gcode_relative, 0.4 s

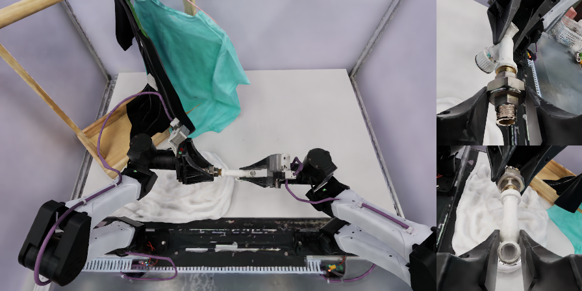R 162 -37 207, 4 100 0, 96 -4 27, 23. L 169 61 208, -5 -100 0, -87 4 48, 40. Camera -110 13 856, 49 3 -87, 1 -100 -3

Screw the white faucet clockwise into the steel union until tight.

T1 G91 G1 X0.5 Y0.1 Z0.4 A2.0 B43.8 C0.4 S0.0
T2 G91 G1 X-1.3 Y0.2 Z-0.5 A-2.5 B-39.1 C0.6 S0.0
